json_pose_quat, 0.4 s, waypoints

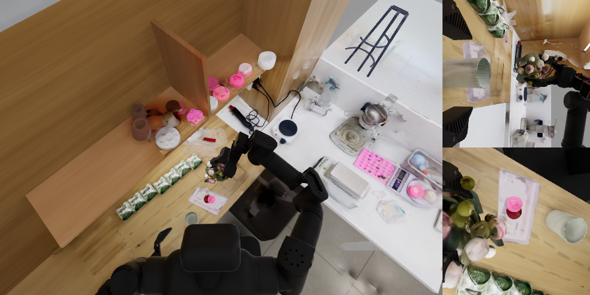R 409 -19 147, -20 36 -91, 36 89 28, 64. L 140 152 110, 81 -57 -16, -58 -82 0, 92. Camera 64 -39 1214, 41 0 -91, -2 -100 -1
{"right": {"position": [0.409, -0.019, 0.147], "rotation": [0.131, -0.162, -0.964, -0.165], "gripper": 0.064}, "left": {"position": [0.140, 0.152, 0.110], "rotation": [0.198, 0.726, -0.230, 0.617], "gripper": 0.092}}

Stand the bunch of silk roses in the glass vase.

{"right": {"position": [0.334, 0.028, 0.181], "rotation": [0.295, -0.265, -0.886, -0.239], "gripper": 0.025}, "left": {"rotation": [0.197, 0.726, -0.231, 0.618], "gripper": 0.093}}
